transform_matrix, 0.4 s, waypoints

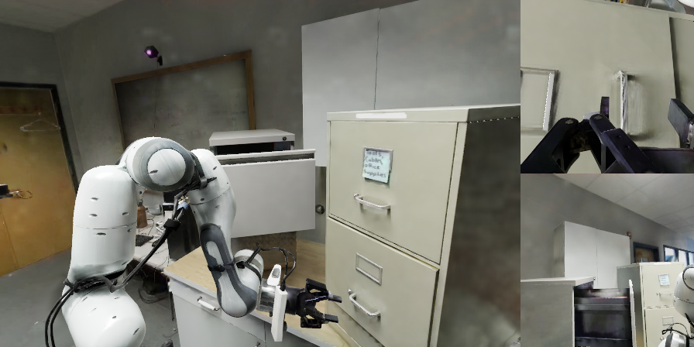R 433 -368 225, 38 -91 -14, -15 9 -98, 60. Camera -197 -536 781, 82 52 -23, 53 -85 -5
matrix: -0.911 -0.154 0.383 0.433 -0.398 0.087 -0.913 -0.368 0.108 -0.984 -0.140 0.225; gripper: 0.060

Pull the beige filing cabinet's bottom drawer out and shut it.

matrix: -0.913 -0.152 0.380 0.488 -0.395 0.091 -0.914 -0.426 0.104 -0.984 -0.143 0.219; gripper: 0.045
